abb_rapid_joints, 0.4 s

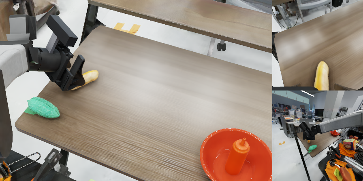R joints 32 159 130 -21 41 44, 581 258 36, 76 -30 -57, -42 -90 -8, 71. Camera 98 -190 698, 58 31 -75, 47 -88 0
MoveAbsJ [32.0,159.1,130.5,-21.1,41.2,43.6], vmax, fine, tool0;
g_MoveTo 70.5;

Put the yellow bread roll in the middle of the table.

MoveAbsJ [30.9,162.4,133.9,-21.4,40.8,43.1], vmax, fine, tool0;
g_MoveTo 71.5;
